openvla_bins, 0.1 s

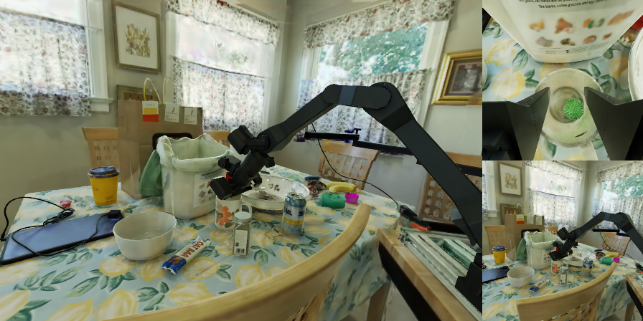R -45 115 693, -51 68 53, 64 -12 76, 44. Camera 356, 7 -97 -21

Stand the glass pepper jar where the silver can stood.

130 125 126 128 128 128 129
